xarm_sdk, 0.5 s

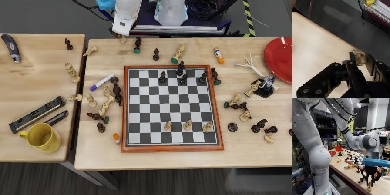R 225 -248 46, -29 -17 -94, -50 86 0, 20. Camera 947 -159 844, -45 1 -89, 2 100 1
arm.set_servo_cartesian([225.2, -247.7, 46.4, -179.9, -19.8, -149.7])
arm.set_gripper_position(206)

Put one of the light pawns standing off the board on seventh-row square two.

arm.set_servo_cartesian([229.2, -245.9, 70.4, -179.9, -19.8, -149.9])
arm.set_gripper_position(0)
